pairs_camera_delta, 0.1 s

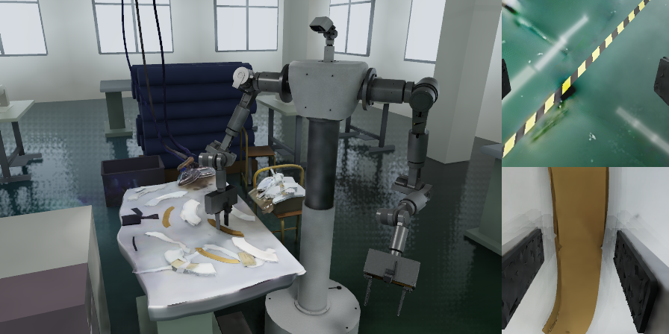R -132 269 1750, 0 94 34, -66 26 -70, 44. L 427 456 1232, -36 87 -33, -86 -18 47, 94. Base. Head -50 50. Camera 877, 0 -94 -34

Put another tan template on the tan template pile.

R: position x=+2 y=-3 z=+1 rotation rx=+0.3 ry=-0.2 rz=-0.1 grip=-1 | L: position x=+0 y=+0 z=+0 rotation rx=+0.1 ry=+0.1 rz=+0.0
